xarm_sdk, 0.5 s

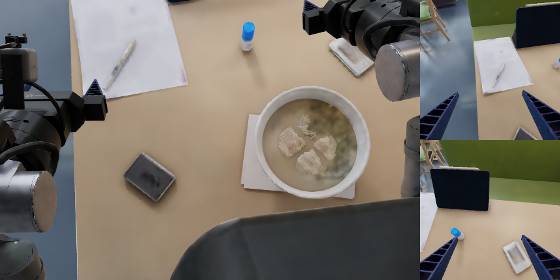R 531 -233 233, 79 11 -60, 14 -99 0, 103. L 434 228 224, 78 -10 -62, -12 -99 2, 103. Camera 135 28 885, 26 -3 -96, -12 -99 0
right.set_servo_cartesian([531.2, -233.0, 232.8, 179.6, -52.9, 8.1])
right.set_gripper_position(850)
left.set_servo_cartesian([434.1, 227.7, 224.0, 178.2, -52.0, -5.2])
left.set_gripper_position(850)

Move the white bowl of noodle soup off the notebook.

right.set_servo_cartesian([494.1, -242.3, 230.6, 194.3, -41.1, -6.8])
right.set_gripper_position(630)
left.set_servo_cartesian([420.7, 183.7, 223.5, 167.6, -38.7, -3.7])
left.set_gripper_position(627)
